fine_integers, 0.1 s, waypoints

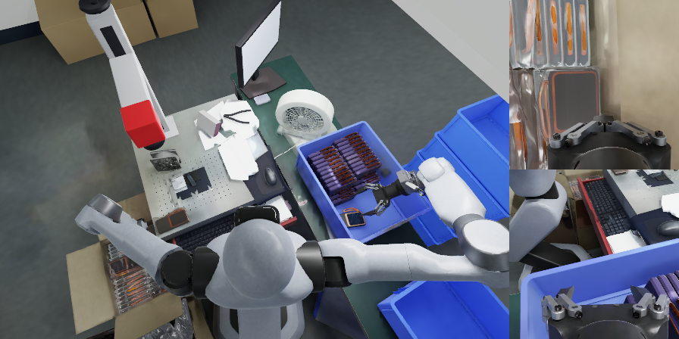R 245 -409 190, -6 66 -75, 100 9 0, 85. L 346 581 -241, 36 13 -93, 87 32 38, 0. Camera -107 8 1214, 46 -2 -89, -6 -100 -1
24538,-40915,19009,-17099,-18674,-6475,8511,34632,58080,-24108,16482,23625,4611,0

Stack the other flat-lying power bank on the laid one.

24529,-40918,19003,-17085,-18659,-6467,8588,33455,57740,-24188,16543,23583,4687,0
